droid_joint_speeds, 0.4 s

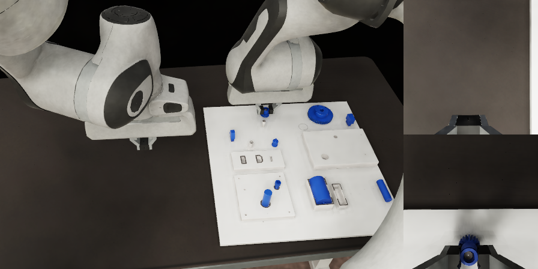R joints 2 35 -1 -120 2 155 47, 574 -246 28, 0 0 -100, -6 -100 0, 15. L joints -6 7 -18 -147 5 153 20, 409 56 129, 0 0 -100, -6 -100 0, 0. Camera -98 27 708, 66 -11 -74, -14 -99 2

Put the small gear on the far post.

[0.01, 0.00, -0.01, 0.00, -0.01, 0.00, 0.01, 0.33, 0.00, 0.00, 0.00, 0.00, 0.00, 0.00, 0.00, 1.00]
